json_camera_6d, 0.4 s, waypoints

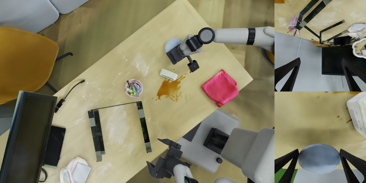R 208 -194 1128, -3 -5 100, -83 56 0, 88. L 65 222 835, -54 -22 81, -45 89 -6, 89. Camera 1200, 0 -7 -100
{"right": {"position": [0.208, -0.194, 1.128], "rotation": [0.563, 0.824, 0.061, -0.826, 0.564, 0.002], "gripper": 0.088}, "left": {"position": [0.065, 0.222, 0.835], "rotation": [0.713, 0.397, 0.578, -0.450, 0.891, -0.057], "gripper": 0.089}}

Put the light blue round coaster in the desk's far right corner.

{"right": {"position": [0.232, -0.311, 1.167], "rotation": [0.083, 0.992, 0.094, -0.997, 0.083, 0.005], "gripper": 0.048}, "left": {"position": [0.065, 0.222, 0.835], "rotation": [0.713, 0.397, 0.578, -0.450, 0.891, -0.057], "gripper": 0.089}}
